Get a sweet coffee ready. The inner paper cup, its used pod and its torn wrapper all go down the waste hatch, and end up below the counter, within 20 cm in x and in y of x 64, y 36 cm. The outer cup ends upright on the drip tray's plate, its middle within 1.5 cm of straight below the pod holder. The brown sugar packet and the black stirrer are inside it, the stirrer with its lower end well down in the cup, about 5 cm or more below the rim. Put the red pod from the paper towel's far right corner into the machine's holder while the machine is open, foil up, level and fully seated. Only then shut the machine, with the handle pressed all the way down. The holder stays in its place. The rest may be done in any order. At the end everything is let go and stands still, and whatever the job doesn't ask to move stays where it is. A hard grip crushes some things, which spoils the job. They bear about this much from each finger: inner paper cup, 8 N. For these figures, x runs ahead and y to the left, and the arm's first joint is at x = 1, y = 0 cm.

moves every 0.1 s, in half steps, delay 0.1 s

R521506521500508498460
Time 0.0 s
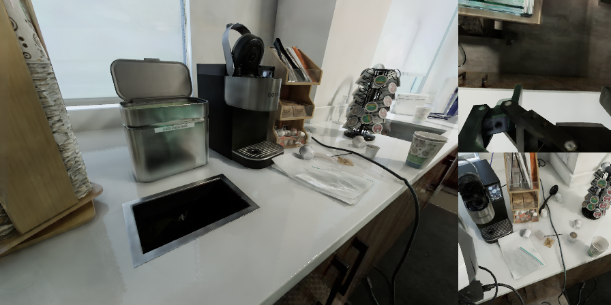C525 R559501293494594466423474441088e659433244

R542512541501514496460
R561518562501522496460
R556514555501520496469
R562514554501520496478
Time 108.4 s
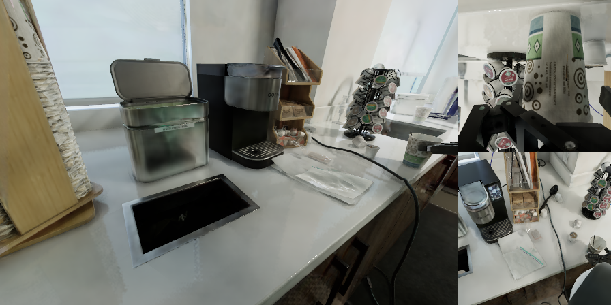C525 R679559403469533589405500468088e655438298

R515516510
R509512509
R503508507
R500502502
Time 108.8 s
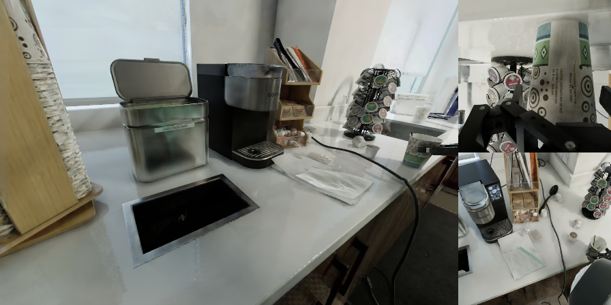C525 R681561404471534589405500469088e655439300

hold
R500496498
R500494498
R500494498
R498494498
R498494498
R498494498500500500486
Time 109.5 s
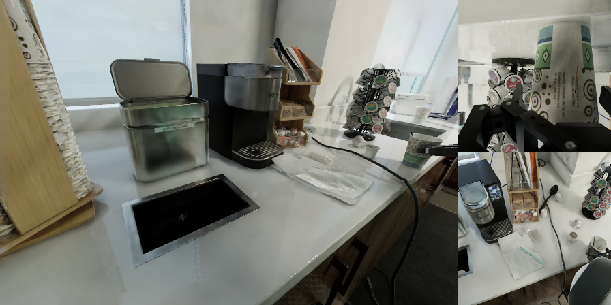C525 R681562405471534589405500469088e655439301

R498494498500500500486
R498494498500500500490
R498496498
R499500496
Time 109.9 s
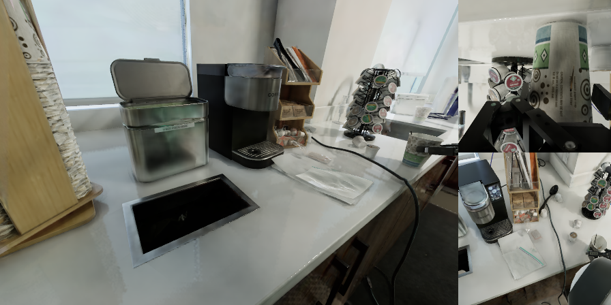C525 R681561405471534589405500469074e655439301

R499500496
R499500496
R499500496
R499500496
R499500496
R499500496
R499500496
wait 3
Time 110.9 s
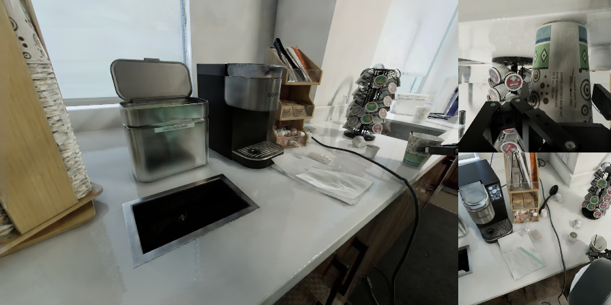C525 R681561405471534589405499469075e655439300

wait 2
R495464495500498500500
R490426488500496500500
R461420490500492498500
R433428491500488498500
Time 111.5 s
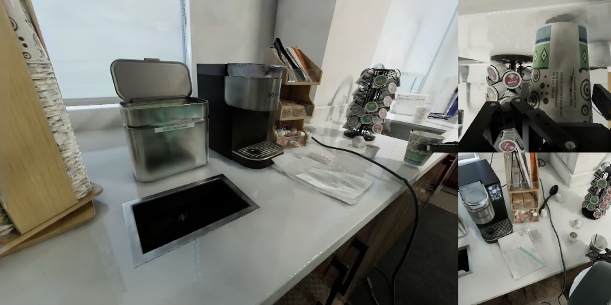C525 R681557404470535589405500468075e654437297

R406450493500484500500
R416474493498486500500
R415488497498484500500
R415494499498484500500
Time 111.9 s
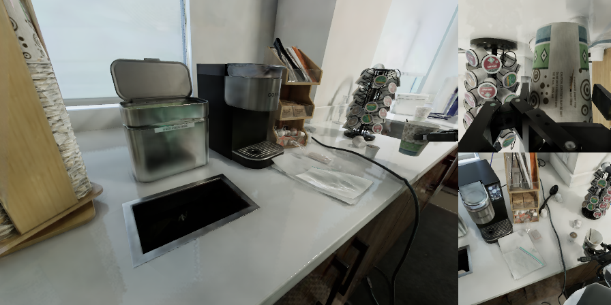C525 R670549404464535587408501461075e651433289

R407496502496482499500
R421498502496486499500
R417496501498484500500
R415494501498484500500
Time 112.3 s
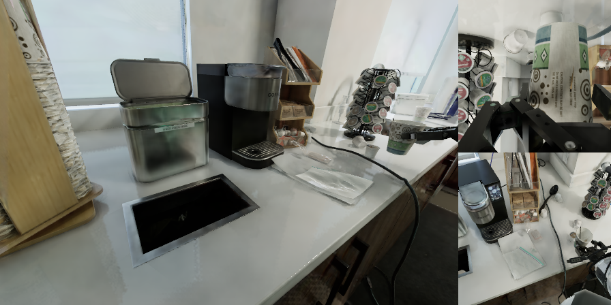C525 R656549404456536582412501453075e649432287

R407494500498482500500
R423496500498486500500
R419494498498484500500
R416494495498484502500
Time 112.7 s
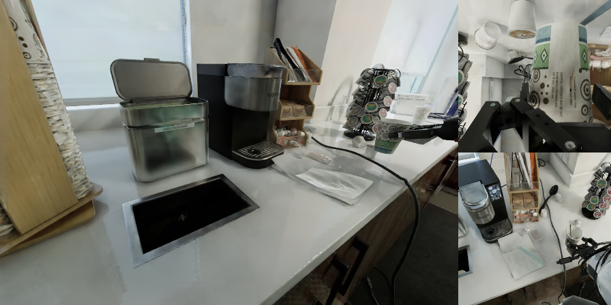C525 R645548404451537579415501447075e647432286

R406494493498482502500
R420496496498486502500
R418498493500486500500
R414496493500484500500
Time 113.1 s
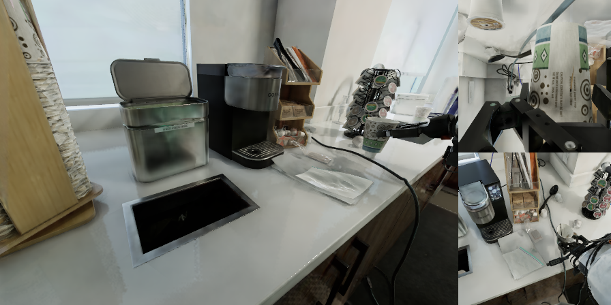C525 R633547403444537574420500440075e645431285

R406496491500482500500
R420496494500486500500
R418498491500486500500
R414496491500486502500
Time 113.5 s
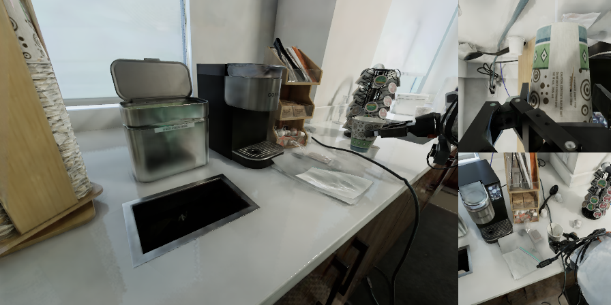C525 R621547401438537569426501433075e643431284

R407496489500484502500
R420496492500488502500
R418496491500488502500
R416496491500488502500
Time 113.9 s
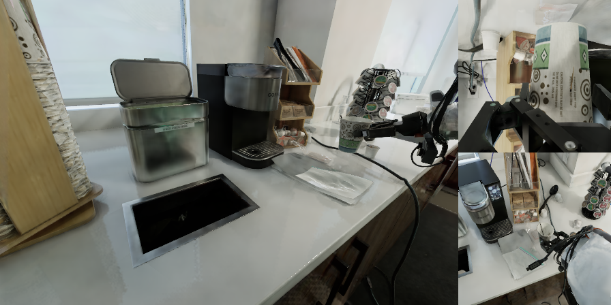C525 R607546399432538563433501426075e641431284

R406496491499486504500
R422496496499490504500
R417496497501490504500
R415494499501488504500
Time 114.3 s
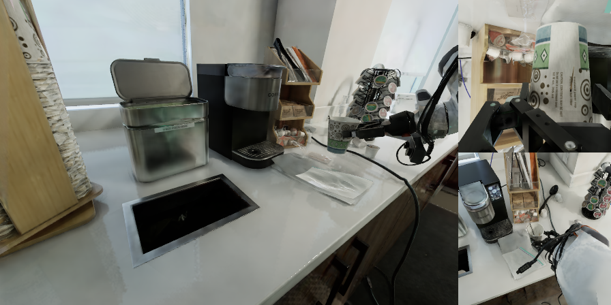C525 R596546396427537557438500421075e639431284

R405494497501486504500
R418496503502490502500
R415498503502490502500
R410500504499488504500
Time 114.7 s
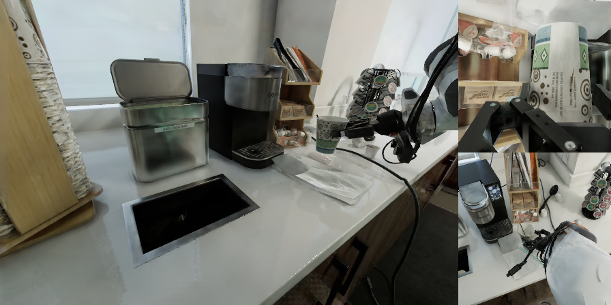C525 R585545393423537552444500417075e638431284

R400502503499486504500
R416506507499488504500
R414510509500488502500
R409512510500490502500
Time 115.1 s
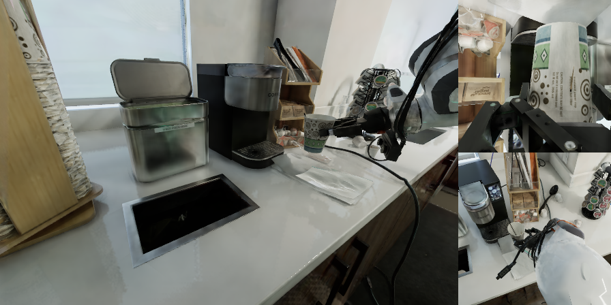C525 R573543390419536546451501413075e636431284

R397512510499488504500
R409512512499490504500
R406514518499490504500
R405514526498492502500
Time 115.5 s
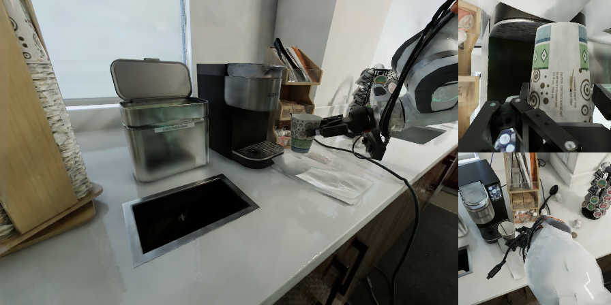C525 R561543388415535540458501409075e633432287

R396514528498492502500
R415514527
R411518537
R410520545
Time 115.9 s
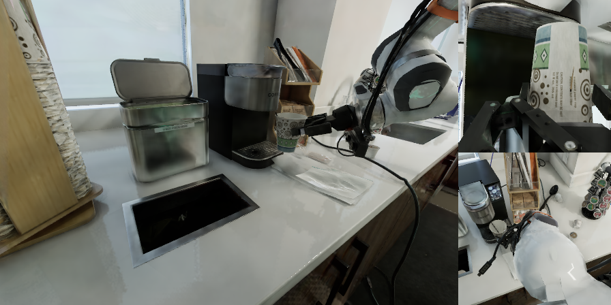C525 R549543388413535535463501407075e630434290

R403522552
R420522544
R426524543
R435526542
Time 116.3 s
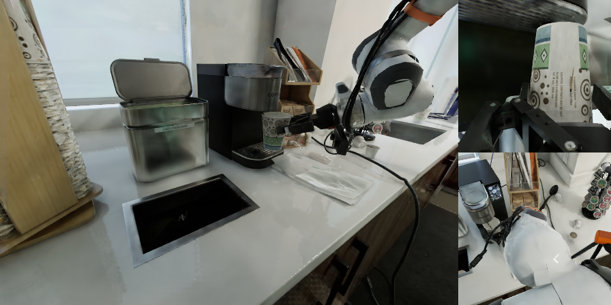C525 R539543392413536535463501407075e626436295

R439524541e458532546
R443522538e459530540
R448524532
R457526532
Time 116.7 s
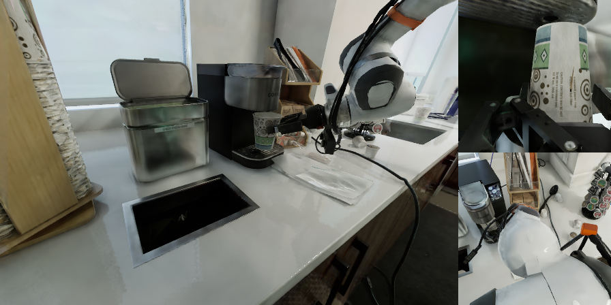C525 R533544394413535535463501407075e623439298

R463528531
R467528531
R473526528
R478528525
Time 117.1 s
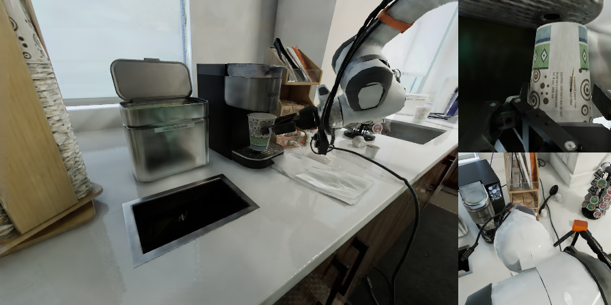C525 R529546396413535535463501407075e621440300

R482532522
R485532520
R485530518
R485524518
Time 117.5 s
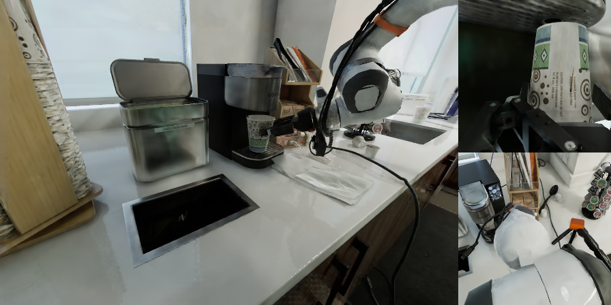C525 R529548396413536535463500407075e620441302

R483520518
R483516518
R483516518
R485516516
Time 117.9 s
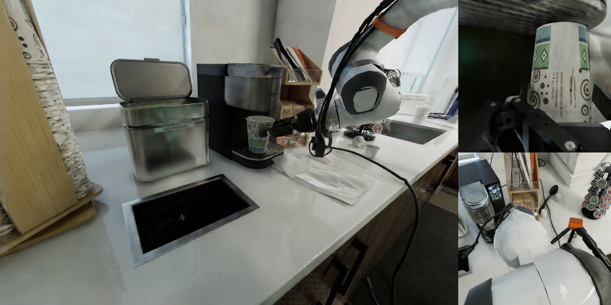C525 R528548397413535535462499408075e619442303

R490514511
R495508507
hold
R500496500
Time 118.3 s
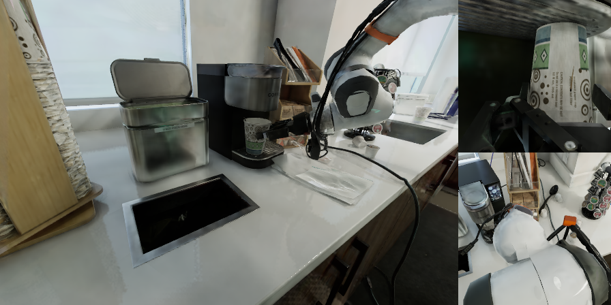C525 R527551399414535536462500408075e618444305

R503496496
R503496496
R501496496
R501496496
R501496496
R501496496
R503496496
R503496496
R503496496
R503498496
R503498496
R503498496
R503498496
R503498496
R503498496
R503498496
R503498496
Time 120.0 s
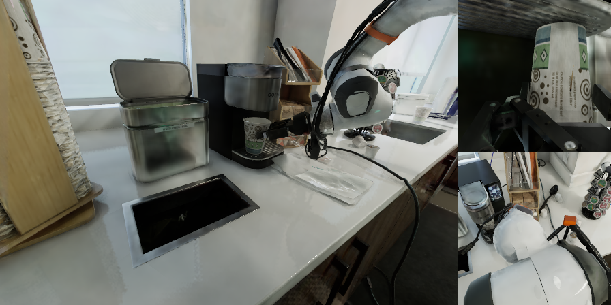C525 R526550399413535536462500408075e618444305

hold
hold
hold
hold
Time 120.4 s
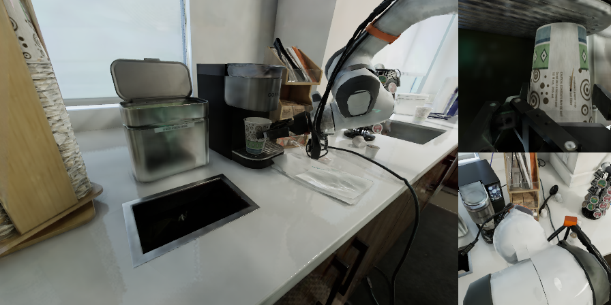C525 R527550399413535536462500408075e618443304

hold
R500500502500500502514
R500500502500500502514
R502502500500500500511
hold
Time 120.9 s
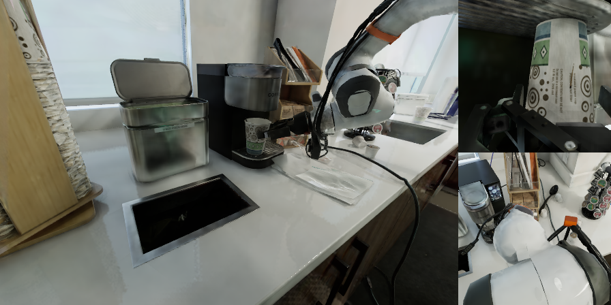C525 R527550399413534536462500408087e618443304

R524502492
R543502484
R563500475
R574496469
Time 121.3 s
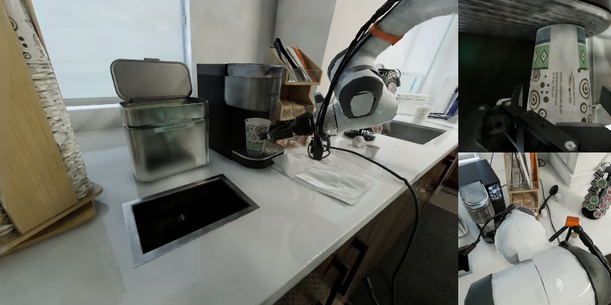C525 R530551398413535536461499408088e619443304

R581484462
R581476458
R575472459
R552476468
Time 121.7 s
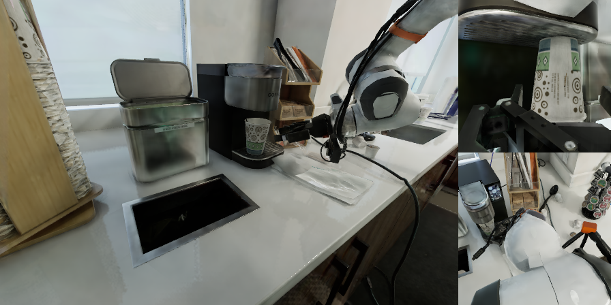C525 R541550394414535537461499408088e624439300

R541478470
R535482473
R532484477
R531484481
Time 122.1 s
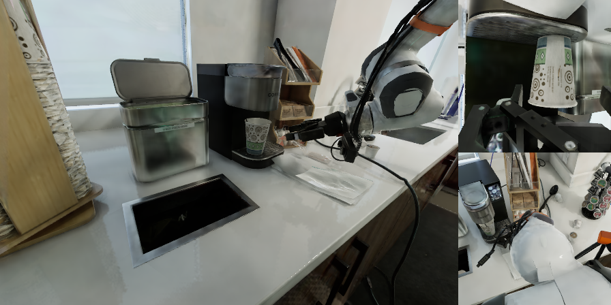C525 R548548391414534537461500408088e627436295

R527486484
R522486487
R520488489
R518488489
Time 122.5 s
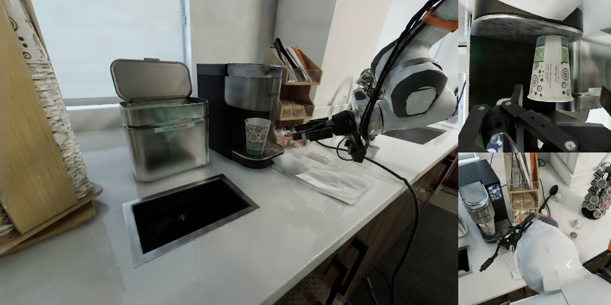C525 R552546389414534537461501408088e629435292

R520488489
R515490492
R511490496
R505492497
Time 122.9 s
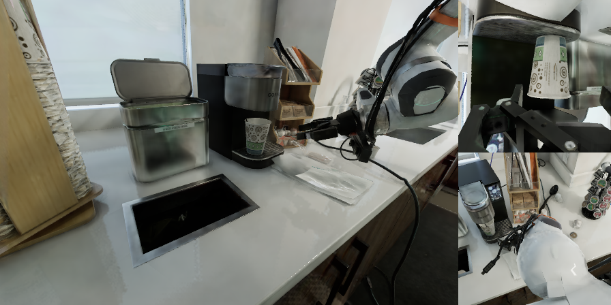C525 R554545388414534537461501408088e630434290

R502494498
R500496498
R500496498
R500496500
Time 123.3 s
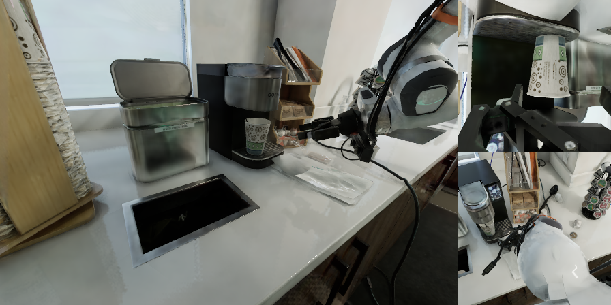C525 R554545387413534536462500408088e631434290

R500496502
hold
hold
hold
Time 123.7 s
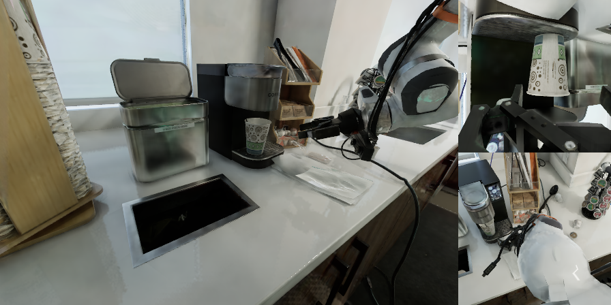C525 R554544387413535536462500408088e631433290

hold
hold
R524514518496500489460
R545524533490502476460
R552528541490504474460
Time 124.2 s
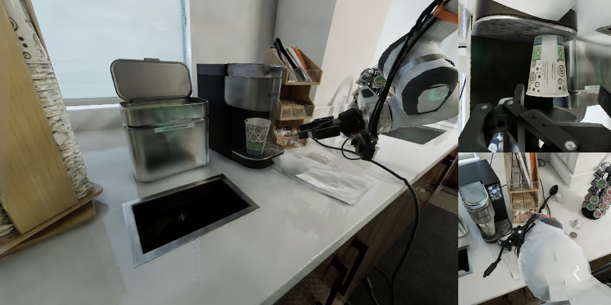C525 R557546387414538534463499407075e631433290

R560530554489506468460
R564534559487506464460
R554534555487506468460
R557538562487506466460
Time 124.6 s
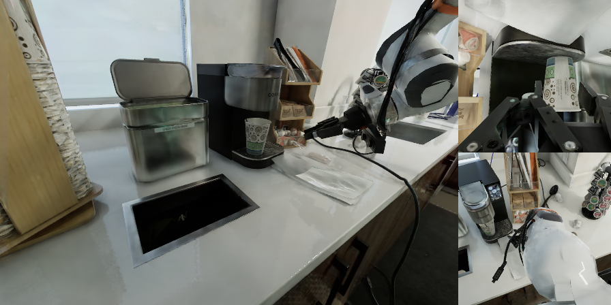C525 R565549392420551532462499408042e632433290

R561546564485506463463
R553546561487506468472
R557548566487506466482
R560550568485506463491
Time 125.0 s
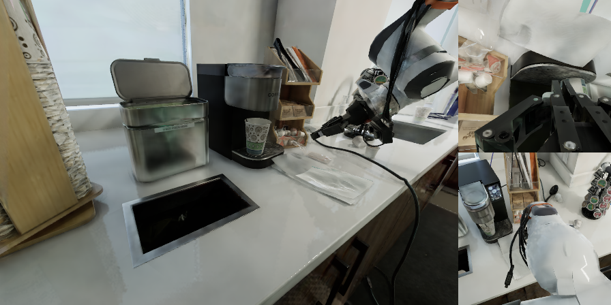C525 R575552398430565529461498408004e632434292

R553546563489506468500
R554548569489508468500
R556554571489506466500
R552554569489506468500
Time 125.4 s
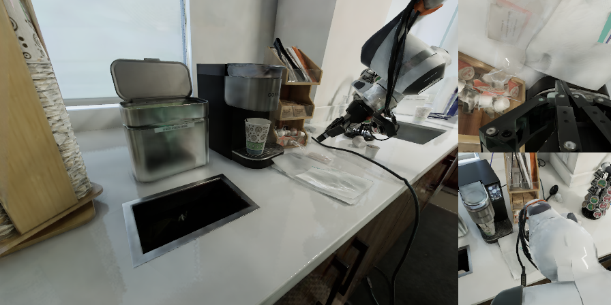C525 R586558404444579523459498409000e631437297

R536564566494506475500
R521570562497504481500
R508566552500504486500
R501564547502502490500
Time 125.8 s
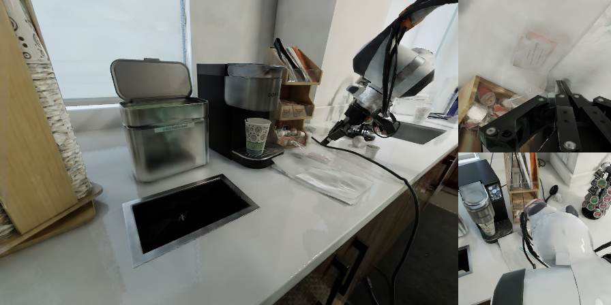C525 R591564409451585521457498410000e630440303

R495556544503502492500
R492550539503502494500
R492542537505500497500
R491534533
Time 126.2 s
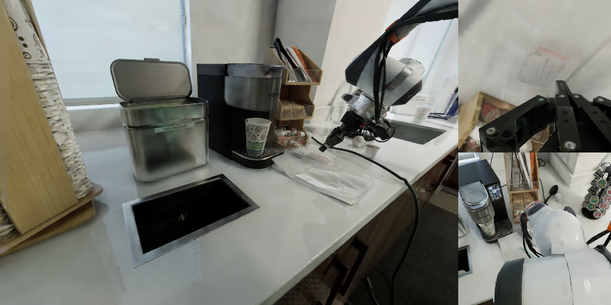C525 R592571412454587519457497410000e628443308

R491526531507500497500
R491522529506500499500
R492522527506500499500
R490522525506500499500
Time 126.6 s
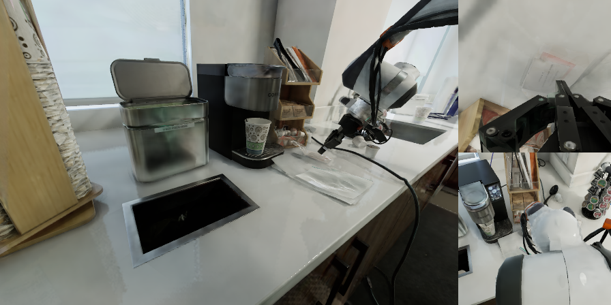C525 R592573413454587519457497410000e627445310

R490524523506500499500
R490524523508500499500
R490524523508500499500
R490524523508500499500
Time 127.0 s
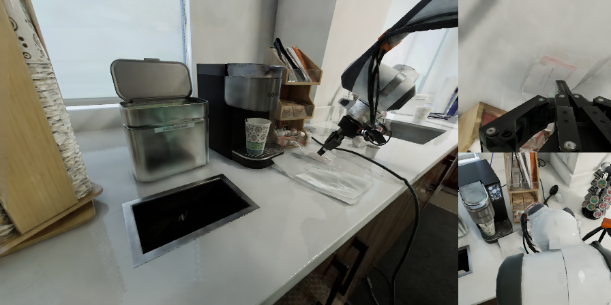C525 R593575413454587519457497410000e627445311

R490520523506500499500
R488516522506500499500
R488514524506500499500
R488512522508500499500
